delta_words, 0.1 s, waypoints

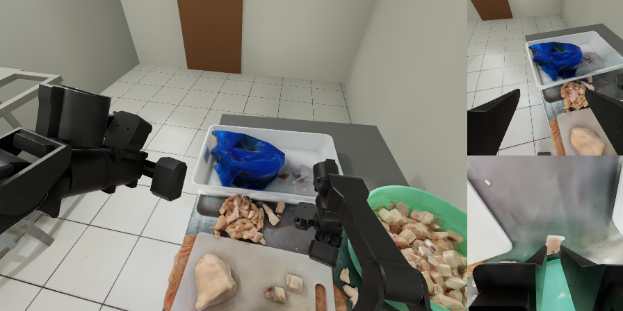R 266 565 259, 34 94 5, 45 -21 87, 15. L -144 312 293, 33 63 70, 91 -1 -41, 86. Camera 605, 0 71 71, 100 0 0

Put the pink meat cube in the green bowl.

R left 14 up 78 away 8 ccw 12 tipright 4 close 3 L right 0
